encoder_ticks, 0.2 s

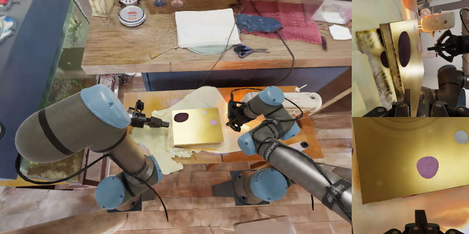R joints -63 -68 -147 -46 103 -53, 301 -232 90, 5 28 -96, 99 -16 0, 0. L joints -62 -103 -136 -100 40 80, 316 89 87, -14 -97 -21, -14 -19 97, 21. Camera -23 42 940, 41 0 -91, -5 -100 -2
1336,1277,374,1520,3217,1447,0,1344,871,502,912,2499,2956,21

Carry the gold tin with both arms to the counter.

1338,1252,356,1563,3216,1451,0,1285,949,510,1040,2578,2984,62
